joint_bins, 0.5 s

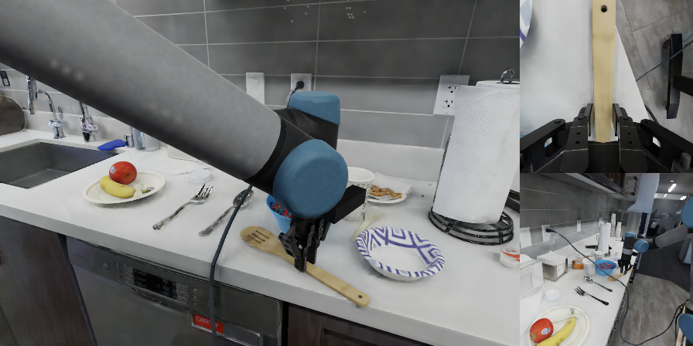R joints -210 -70 105 -125 -90 66, 556 -160 25, 0 1 -100, -99 10 0, 22. Camera 153 -386 390, 71 59 -39, 64 -77 -1

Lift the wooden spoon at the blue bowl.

128 128 128 128 128 128 105
